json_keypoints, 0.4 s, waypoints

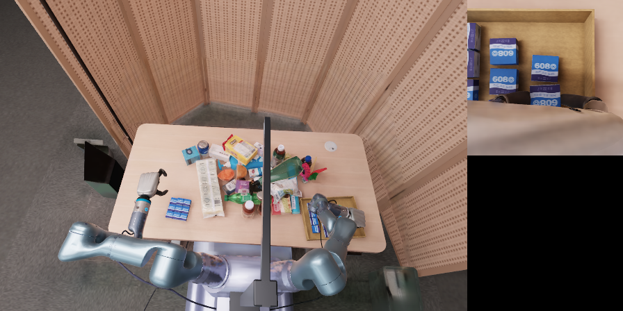R 337 -524 33, 40 5 -91, 13 -99 0, 32, tips -26 95 111, -45 125 133, -46 75 91, -54 66 71, -70 68 55. L 348 364 273, 38 -47 -80, 92 16 35, 58, tips -3 85 127, 11 136 140, 18 75 88, 38 80 89, 57 85 83. Camera -96 35 1308, 51 3 -86, 7 -100 1
{"right": {"points": [288.4, -530.8, 142.5, 333.6, -498.7, 33.0, 340.3, -549.8, 32.9], "thumb": [-25.8, 94.6, 110.7], "index": [-45.2, 125.1, 133.0], "middle": [-45.8, 74.7, 90.9], "ring": [-54.3, 66.4, 71.4], "little": [-69.9, 67.6, 55.4]}, "left": {"points": [301.8, 420.4, 368.6, 383.9, 370.3, 286.9, 311.8, 358.2, 259.3], "thumb": [-3.0, 85.2, 127.0], "index": [11.4, 136.2, 140.4], "middle": [18.3, 75.4, 87.8], "ring": [37.8, 79.6, 88.8], "little": [56.6, 84.8, 83.3]}}

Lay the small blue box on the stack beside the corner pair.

{"right": {"points": [255.1, -502.2, 225.3, 336.6, -464.3, 144.1, 346.6, -494.4, 146.4]}, "left": {"points": [387.2, 348.7, 375.3, 467.3, 290.4, 297.9, 399.3, 261.1, 285.9], "thumb": [-2.9, 84.7, 127.4], "index": [11.4, 136.9, 140.4]}}
